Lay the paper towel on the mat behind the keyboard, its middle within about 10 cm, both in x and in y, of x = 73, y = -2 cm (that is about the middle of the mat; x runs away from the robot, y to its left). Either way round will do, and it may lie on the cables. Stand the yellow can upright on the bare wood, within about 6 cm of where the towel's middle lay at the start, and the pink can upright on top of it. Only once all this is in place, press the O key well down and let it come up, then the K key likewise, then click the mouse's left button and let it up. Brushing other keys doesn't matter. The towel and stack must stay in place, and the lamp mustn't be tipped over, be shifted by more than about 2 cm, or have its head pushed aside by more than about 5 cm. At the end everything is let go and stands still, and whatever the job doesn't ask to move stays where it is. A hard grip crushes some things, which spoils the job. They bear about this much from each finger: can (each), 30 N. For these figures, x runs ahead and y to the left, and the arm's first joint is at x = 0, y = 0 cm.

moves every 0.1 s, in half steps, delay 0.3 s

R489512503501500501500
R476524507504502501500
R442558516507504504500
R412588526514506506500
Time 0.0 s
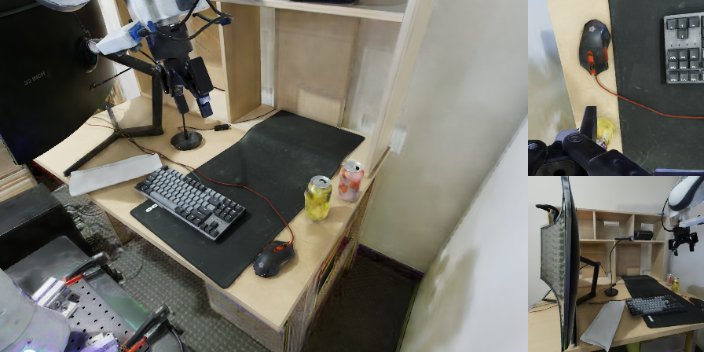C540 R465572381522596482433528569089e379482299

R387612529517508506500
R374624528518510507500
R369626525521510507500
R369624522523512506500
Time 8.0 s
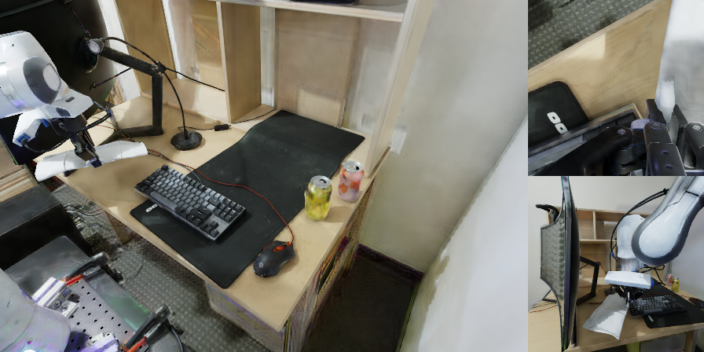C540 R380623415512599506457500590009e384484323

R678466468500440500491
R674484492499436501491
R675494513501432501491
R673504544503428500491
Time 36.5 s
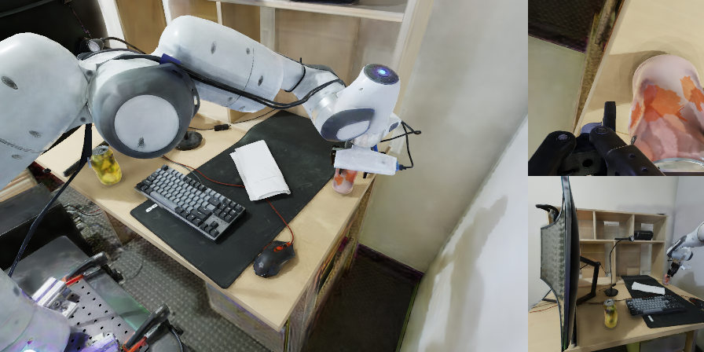C540 R563637415508596528404500528065e454542344

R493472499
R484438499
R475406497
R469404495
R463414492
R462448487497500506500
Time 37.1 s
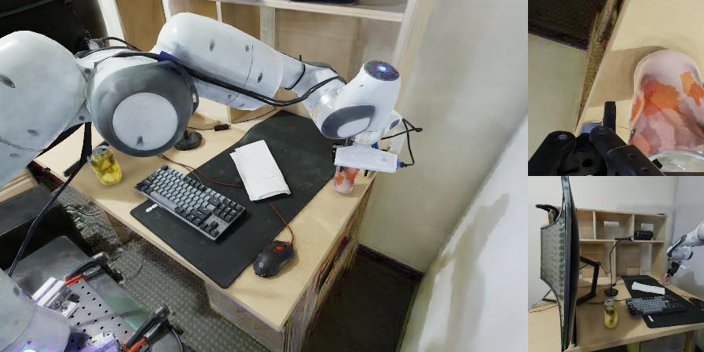C540 R563635415509596528404500529065e454542344

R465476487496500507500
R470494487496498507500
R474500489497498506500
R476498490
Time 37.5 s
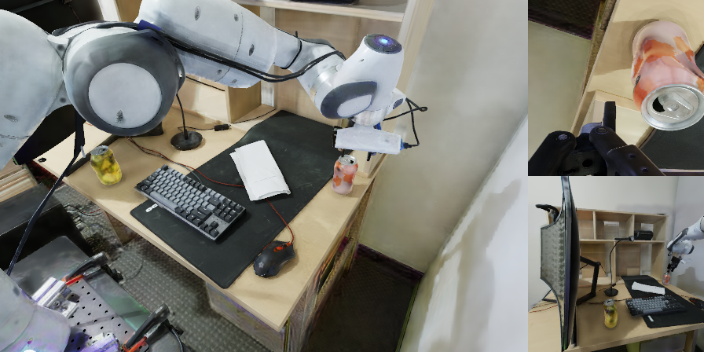C540 R562622416511595530404502529065e451533343

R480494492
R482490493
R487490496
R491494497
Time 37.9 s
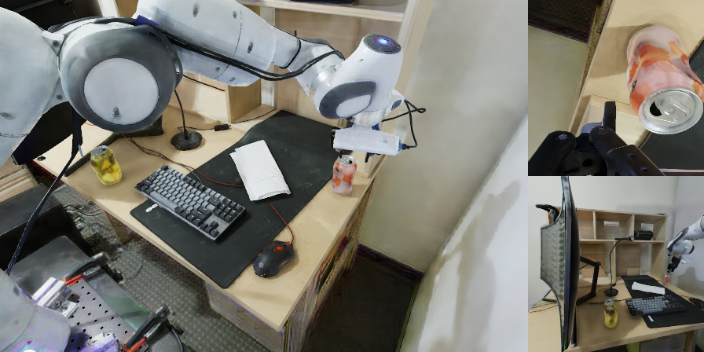C540 R561623415510595529404501529065e451532343

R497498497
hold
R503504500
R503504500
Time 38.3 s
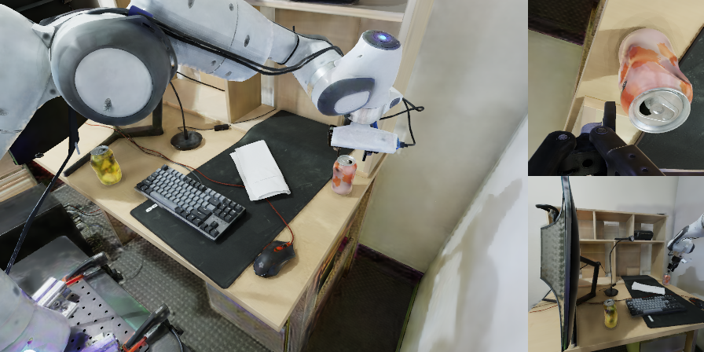C540 R559621415508596528404499529065e450530342

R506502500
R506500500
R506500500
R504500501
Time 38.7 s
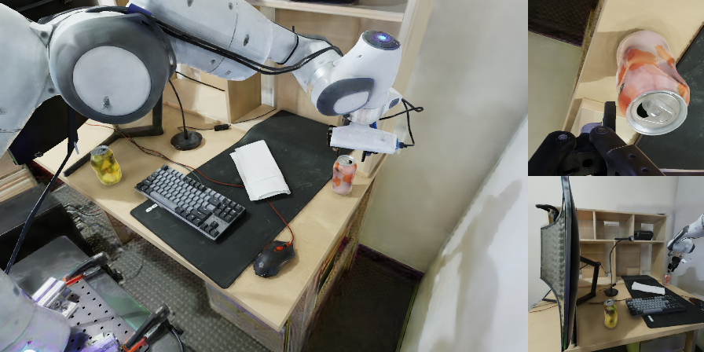C540 R558621414508596528404499529065e450529342

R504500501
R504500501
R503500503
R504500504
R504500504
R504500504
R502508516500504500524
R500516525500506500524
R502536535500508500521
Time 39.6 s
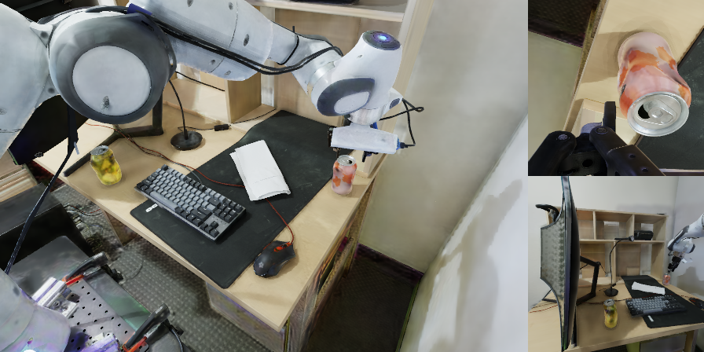C540 R558621414508596528404499528065e450529342

R506556540500510500512
R514572537501510499500
R523580534500508497500
R527572527501508496500
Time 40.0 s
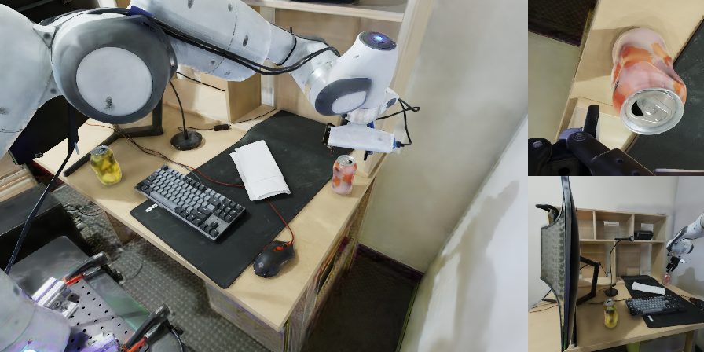C540 R557623417507596528404499529087e450531344

R528560525501506496500
R526538520503506497500
R523518514503506497500
R520506511503506497476
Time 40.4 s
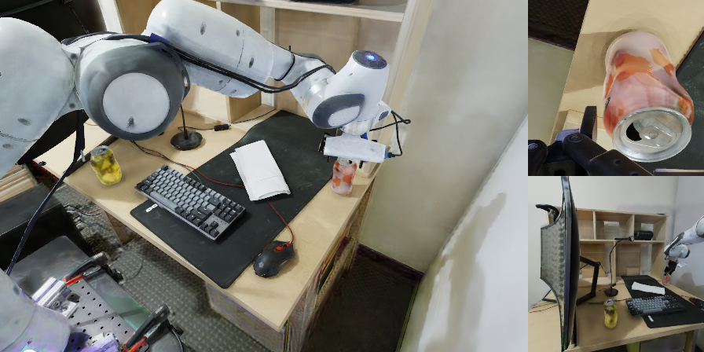C540 R557634420507596527404499530088e451538346

R516502507503506497476
R511502506501506499478
R510504504501508499488
R509506503501506499500
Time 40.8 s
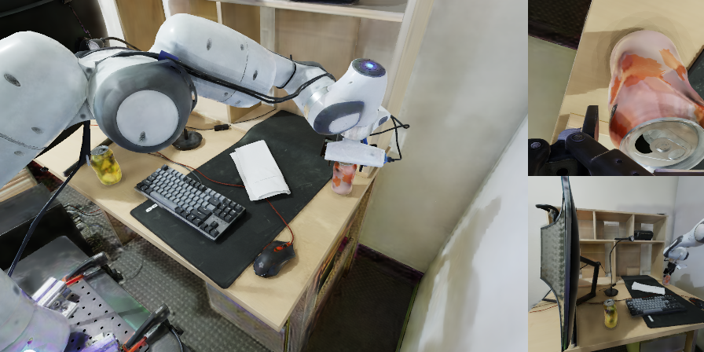C540 R558637422508596527404499529081e452543347

R507506501
R506506500
R504506499
R501506499
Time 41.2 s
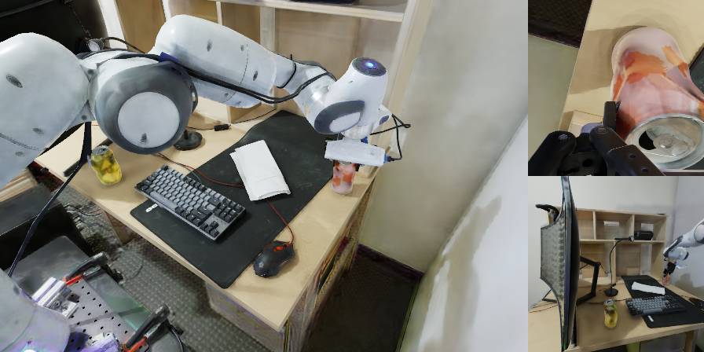C540 R559636422509596528405499532065e452543347

R501506499
R500506497
R500506497
R497492497
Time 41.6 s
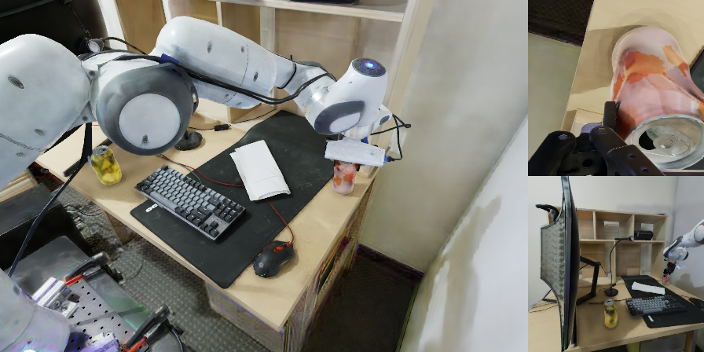C540 R560636423509596528405500533065e453544347

R491478497
R484444496
R475410494
R469400495
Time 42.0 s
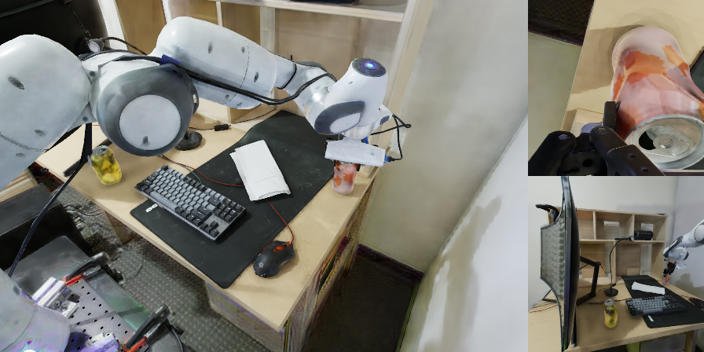C540 R560636423510595528405500532065e453543347

R462400493
R459428490497500506500
R458454489497498509500
R459472488497498509500
